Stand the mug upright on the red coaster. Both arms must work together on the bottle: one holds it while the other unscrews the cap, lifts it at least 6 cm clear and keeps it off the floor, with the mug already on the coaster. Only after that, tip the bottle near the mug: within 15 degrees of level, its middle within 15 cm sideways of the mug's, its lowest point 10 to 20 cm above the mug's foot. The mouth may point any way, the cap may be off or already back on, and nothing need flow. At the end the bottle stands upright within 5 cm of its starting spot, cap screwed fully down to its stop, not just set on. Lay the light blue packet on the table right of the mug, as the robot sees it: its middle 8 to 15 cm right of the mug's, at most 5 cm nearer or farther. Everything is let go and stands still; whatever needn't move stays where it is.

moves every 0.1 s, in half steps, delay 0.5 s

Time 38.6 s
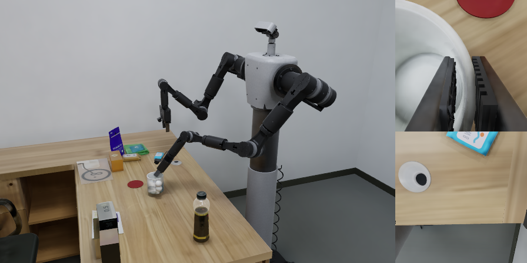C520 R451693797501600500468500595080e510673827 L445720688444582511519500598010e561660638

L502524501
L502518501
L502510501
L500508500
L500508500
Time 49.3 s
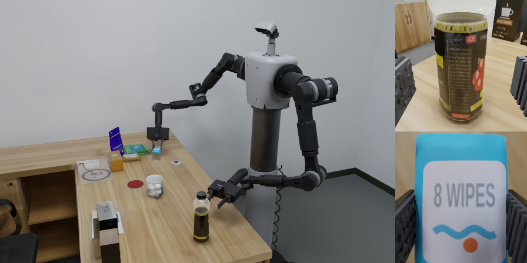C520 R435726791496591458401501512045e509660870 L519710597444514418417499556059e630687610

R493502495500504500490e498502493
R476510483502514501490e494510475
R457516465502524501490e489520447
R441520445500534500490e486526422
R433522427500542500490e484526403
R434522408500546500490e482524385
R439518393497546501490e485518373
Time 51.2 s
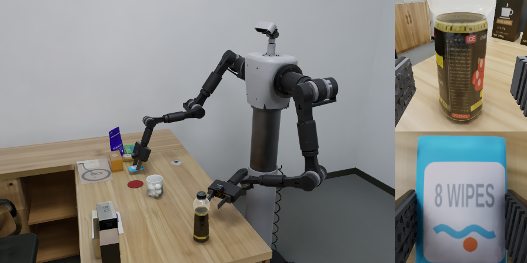C520 R408735738466591479446499584045e503663804 L519710597444514418417499556059e630687610

hold
hold
R498512499
R498524499
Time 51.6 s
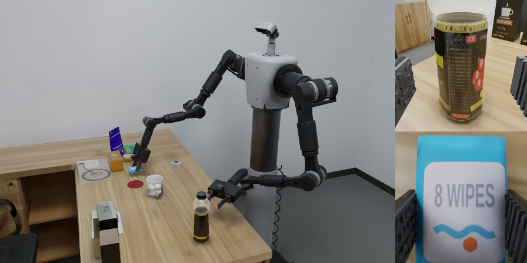C520 R408734733465591479448500585045e503662800 L519710597444514418417499556059e630687610

R502530501
R503528499
R501520498
R500512500
R500506500
R500506500
R500506500
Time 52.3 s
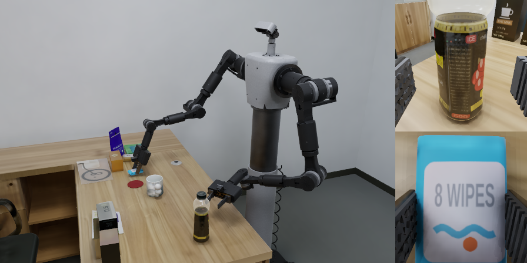C520 R408738733465591479448500586045e503661799 L519710597444514418417499556059e630687610

R502504501500500500526
R500502500500500500526
R500502500500500500513
hold
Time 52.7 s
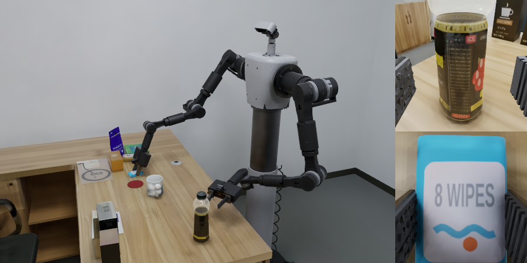C520 R408741733465591479448500586045e503661798 L519710597444514418417499556059e630687610

hold
hold
R506470502
R509440503
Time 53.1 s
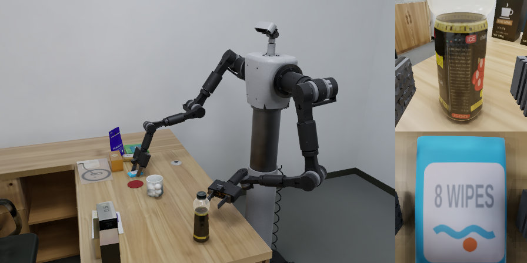C520 R408741733464591478448500586070e503661798 L519710597444514418417499556059e630687610

R527422508499500502510
R543410511499500502510
R553410513
R553408513
R551406512
R551406512
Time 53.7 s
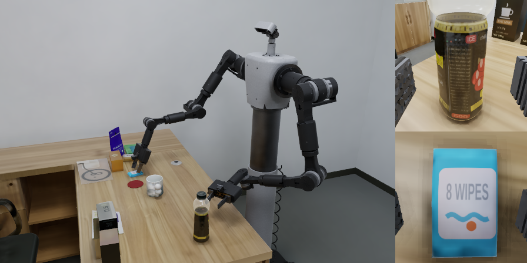C520 R410732733465591478448500586073e505663800 L519710597444514418417499556059e630687610

R530446507
R506486500
hold
hold
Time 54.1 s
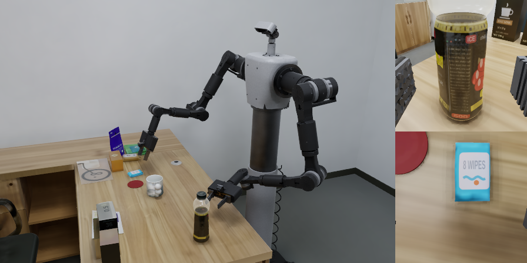C520 R421712735465591478448500586080e509668806 L519710597444514418417499556059e630687610

hold
R504506476499496502500e500498494
R521518412496484505500e504494476
R548530345490470509500e508490456
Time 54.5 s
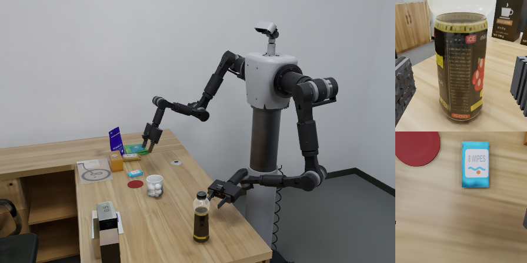C520 R426703736464591478448500585080e510669807 L519710597444514418417499556059e630687610

R574534303487462512500e512486445
R591536303489460513500e512484443
R587526338490466511500e511484451
R562516399493480508500e507490469
R527506461499492504500e503494486
R505502491
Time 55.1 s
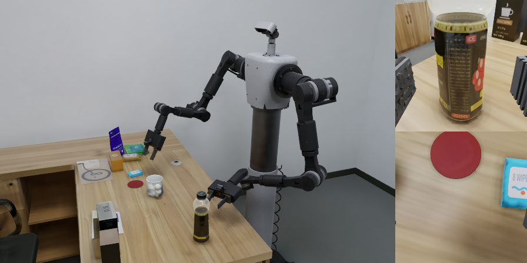C520 R432709714463587468436501577080e511668802 L519710597444514418417499556059e630687610

hold
hold
hold
hold
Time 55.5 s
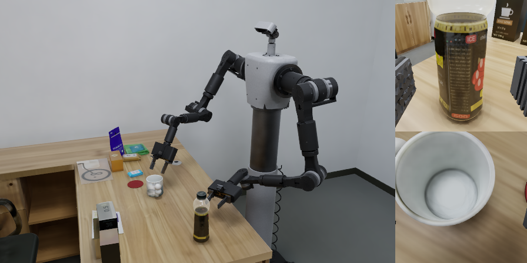C520 R447713686465582456422500563080e513666794 L519710597444514418417499556059e630687610

R488502498500500500470
R477506498500500500470
R473506499500500500486
R474506497
R472504496
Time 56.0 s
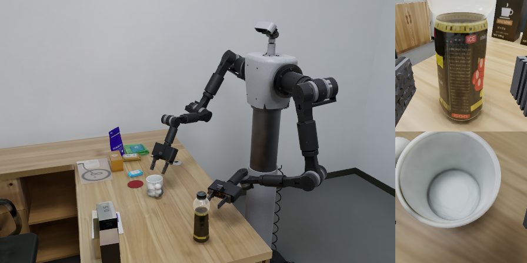C520 R447714685465582456422500562080e513665793 L519710597444514418417499556059e630687610

R472506496
R474506497
R482504498
R489512496
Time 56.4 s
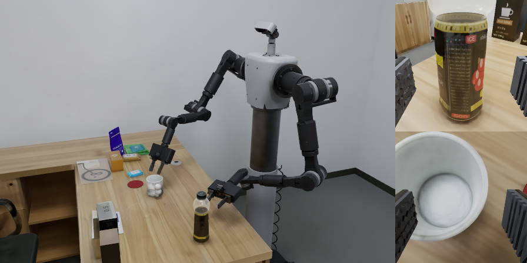C520 R443715685465583456422500562052e511664792 L519710597444514418417499556059e630687610

R494522494
R496526494
R498526493
R498524495
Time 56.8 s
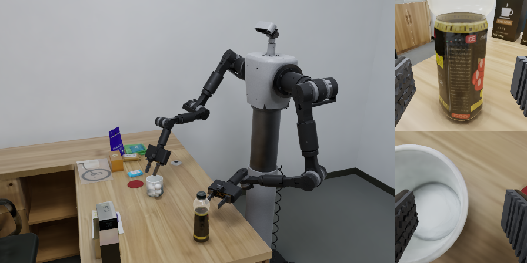C520 R437717685465583456422500562052e509661790 L519710597444514418417499556059e630687610

R498522495e491490497
R498516495e490490498
R496514499
R497514497
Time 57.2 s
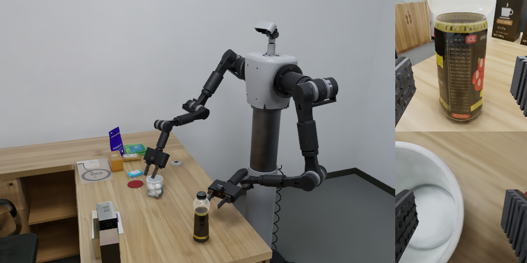C520 R436721684465583456422500562052e509660788 L519710597444514418417499556059e630687610

R499508497500500500460
R501502498500500500460
R500500500500500500465
R501500498500500500483
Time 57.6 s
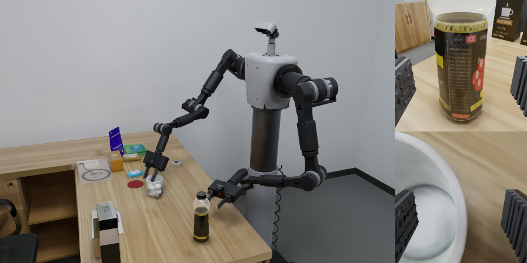C520 R435725683465583456422500562052e508658787 L519710597444514418417499556059e630687610

R500500500500500500490
R500498500498500499490
R500500500498500499490
hold
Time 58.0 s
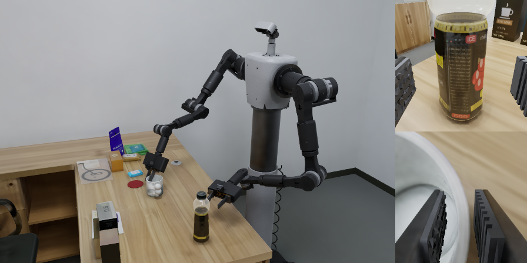C520 R435727682465583456422500562014e508658786 L519710597444514418417499556059e630687610

hold
R491470507
R482440515
R484458509
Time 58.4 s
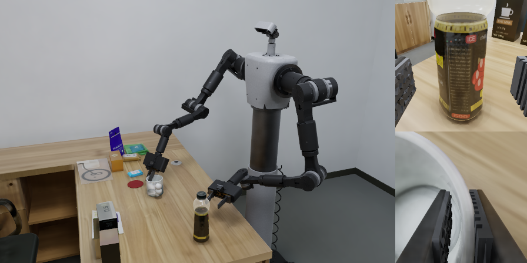C520 R435727682465583456421500562010e508658786 L519710597444514418417499556059e630687610

R492488504
hold
hold
hold
hold
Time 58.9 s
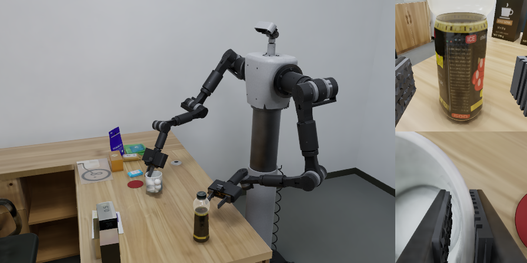C520 R433720684465583456421500562010e506657788 L519710597444514418417499556059e630687610

R442504549502512501490e481494517
R338508647502536501490e451482552
R319504677500542500490e445480563
R400500604500522500490e469488538
R478500526
hold
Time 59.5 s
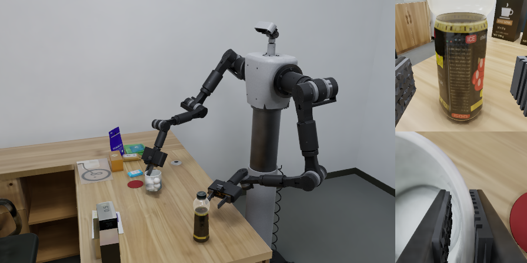C520 R431719685465582456422500563010e505657790 L519710597444514418417499556059e630687610

hold
hold
R501512498
R501524498
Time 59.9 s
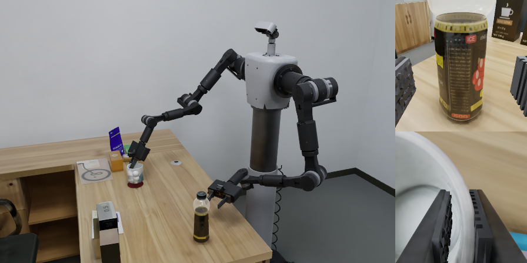C520 R406720710457583464437500577010e497654798 L519710597444514418417499556059e630687610

R502524501503502499490
R502514501
R499506496
R501506498
R500506500
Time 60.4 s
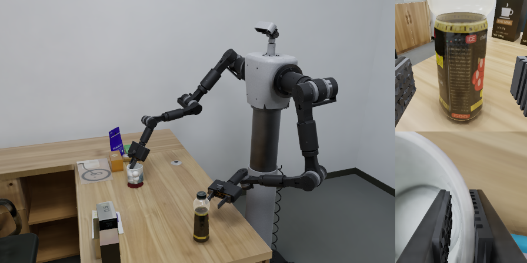C520 R406722710456582464436500577010e497654798 L519710597444514418417499556059e630687610

R500504500500500500534
R500502500500500500534
R500502500500500500522
hold
